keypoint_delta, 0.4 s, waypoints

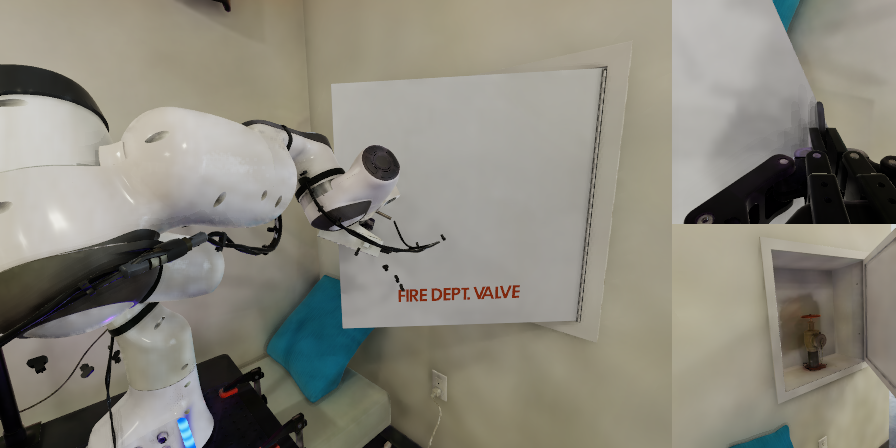R 9 185 859, -19 50 85, -92 -38 2, 8. Camera 526, -1 20 98, 100 5 0

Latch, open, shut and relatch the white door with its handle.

R494496577518507495533515499
